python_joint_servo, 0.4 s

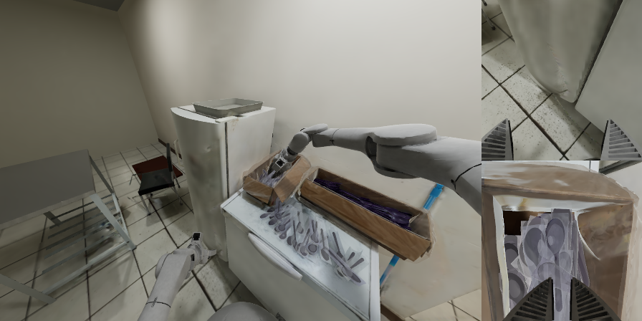R joints 40 -32 -112 -48 -2 30 42, 746 -176 140, 36 25 -90, 58 70 42, 23. L joints 68 -1 0 -103 1 55 0, 445 224 -177, 50 0 -87, 0 -100 0, 119. Base. Camera 58 25 663, 86 -1 -52, 0 -100 1
right.servo_j([0.699, -0.554, -1.955, -0.832, -0.034, 0.527, 0.739])
right.gripper.move(0.023)
left.servo_j([1.179, -0.012, 0.002, -1.798, 0.011, 0.966, -0.003])
left.gripper.move(0.119)
base.move(0.000, 0.000, 0.000)

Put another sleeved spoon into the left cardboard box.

right.servo_j([0.722, -0.570, -1.955, -0.865, -0.026, 0.527, 0.769])
right.gripper.move(0.024)
